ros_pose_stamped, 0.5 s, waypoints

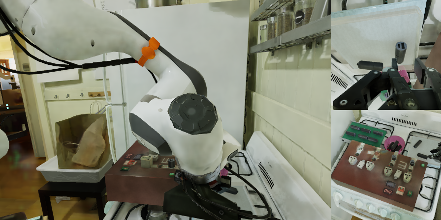R 553 -120 94, 39 50 -77, -77 64 2, 30. Camera 278 -530 420, 38 90 -20, 92 -39 -4
pose: {position: {x: 0.5533, y: -0.1200, z: 0.0943}, orientation: {x: -0.395, y: 0.854, z: 0.152, w: 0.301}}
gripper: {position: 0.0300}

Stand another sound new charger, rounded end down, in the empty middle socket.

pose: {position: {x: 0.5593, y: -0.1179, z: 0.0993}, orientation: {x: -0.409, y: 0.846, z: 0.146, w: 0.308}}
gripper: {position: 0.0298}
